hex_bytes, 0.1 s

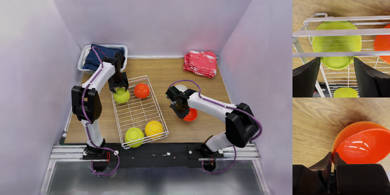R 223 802 317, 10 98 16, 85 -17 51, 6. L -165 743 475, -4 99 16, 97 0 24, 64. Camera 855, 0 87 49, 100 0 0

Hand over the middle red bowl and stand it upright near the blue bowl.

800800800800800800FFF8047F48008078018013E3
